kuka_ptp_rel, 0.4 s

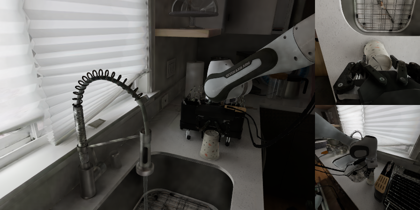R joints -37 4 4 -123 1 128 53, 461 -306 87, 0 0 -100, 100 4 0, 66. Camera 321 529 557, 41 -84 -36, -90 -44 0

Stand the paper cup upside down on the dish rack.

PTP_REL {A1 -0.14, A2 -4.48, A3 -0.10, A4 3.57, A5 0.26, A6 -8.02, A7 -0.25}
GRIP(65.0)
